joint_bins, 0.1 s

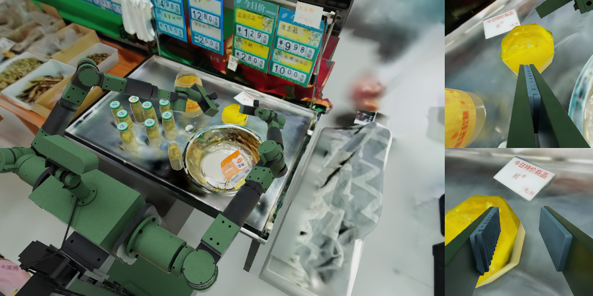R joints 0 84 -33 -33 144 26 -17, 840 -151 103, 61 47 -64, 44 -87 -21, 37. L joints -40 107 56 -73 -120 27 -42, 700 -20 189, 63 -20 -75, -50 -84 -20, 0. Camera -98 -491 1109, 52 28 -81, 48 -88 0

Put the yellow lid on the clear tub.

127 126 131 128 128 128 125 63 128 136 140 131 123 123 102 0
